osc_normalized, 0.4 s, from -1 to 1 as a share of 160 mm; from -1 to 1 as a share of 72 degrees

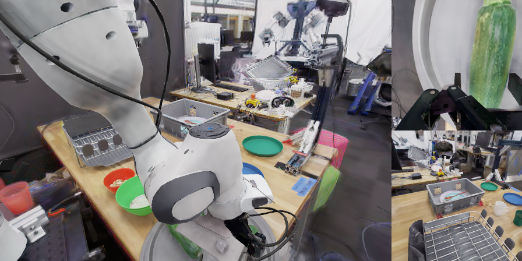R 483 -316 25, 18 -9 -98, -21 97 -13, 63. Camera 235 -523 502, 51 75 -43, 81 -58 -5

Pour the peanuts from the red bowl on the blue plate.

[-0.003, 0.013, 0.163, -0.005, 0.014, 0.035, 0.37]
